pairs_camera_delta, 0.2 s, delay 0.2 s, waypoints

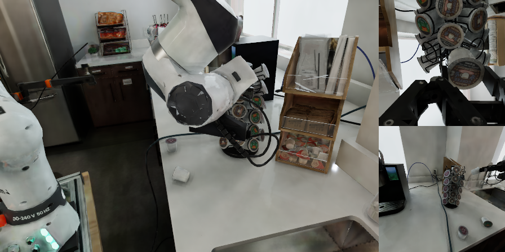R 119 -109 667, 35 -22 91, -93 -18 31, 49. Camera 551, -8 -87 -48

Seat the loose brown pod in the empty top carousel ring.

position x=+13 y=-8 z=-9 rotation rx=+6.2 ry=+0.3 rz=-8.1 grip=-23
